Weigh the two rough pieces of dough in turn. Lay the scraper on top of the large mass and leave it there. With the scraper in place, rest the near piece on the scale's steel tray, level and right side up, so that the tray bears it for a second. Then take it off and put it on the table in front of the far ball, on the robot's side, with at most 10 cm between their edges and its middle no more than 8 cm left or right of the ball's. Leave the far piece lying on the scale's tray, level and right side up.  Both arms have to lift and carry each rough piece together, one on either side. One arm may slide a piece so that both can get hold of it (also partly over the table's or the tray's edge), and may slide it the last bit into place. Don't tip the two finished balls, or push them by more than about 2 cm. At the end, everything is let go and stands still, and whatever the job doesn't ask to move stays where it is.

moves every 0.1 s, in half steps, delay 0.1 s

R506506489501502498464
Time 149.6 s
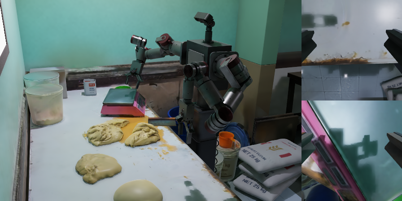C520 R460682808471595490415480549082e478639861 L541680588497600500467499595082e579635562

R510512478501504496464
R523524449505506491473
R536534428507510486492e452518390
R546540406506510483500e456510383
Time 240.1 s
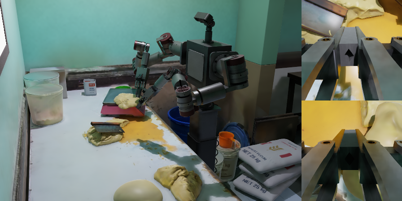C520 R479683761482592466412501548000e473650827 L479678699447574540560500580000e540622602

R520498486e491490479
R507500494e491490501
hold
hold
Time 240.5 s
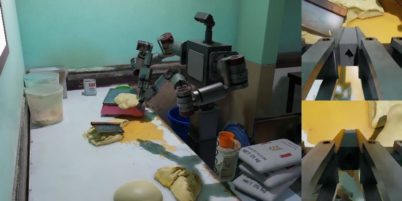C520 R481683760482592466412500548000e472649822 L479678699447574540560500580000e540622602

hold
R499510502
R499522502
R498544506501500498500
R497562507e519518575
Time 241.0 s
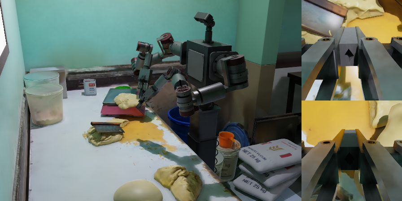C520 R481687759482592465412501547000e474650827 L479678699447574540560500580000e540622602

R494556517503500499500e517510575
R487544523
R485522524
R481508529
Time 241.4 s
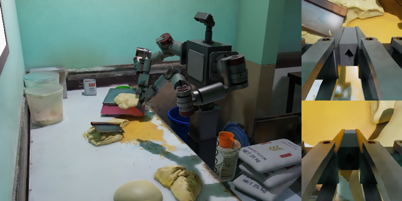C520 R479696763482592466411500547000e477652839 L479678699447574540560500580000e540622602

R476502529
R473502533
R469500537
R467502543
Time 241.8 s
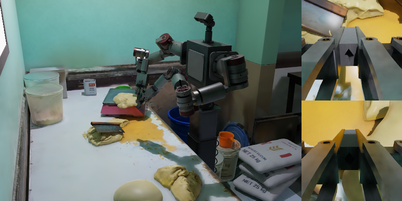C520 R475696767483592464411501545000e479649850 L479678699447574540560500580000e540622602

R467502541
R467502543
R467502543
R467502541e525486546
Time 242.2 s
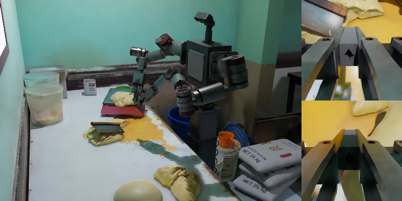C520 R468695774483592464411502545000e482645860 L479678699447574540560500580000e540622602

R468502539e525486541
R471504538
R478502530
R485502524
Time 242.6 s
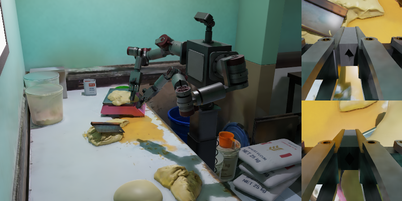C520 R463695781483592464411501546000e485642868 L479678699447574540560500580000e540622602

R491502512
R495502507
R499502504
R499502504
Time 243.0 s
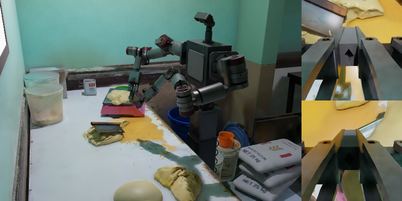C520 R462695782483592464411502546000e485641868 L479678699447574540560500580000e540622602

R499502504
R497500503
R497500503
R499502504
R499502504
R497502503
R503494497
R508488490
R516458480500500500540
R524430471500500500540
R522402463497496501540
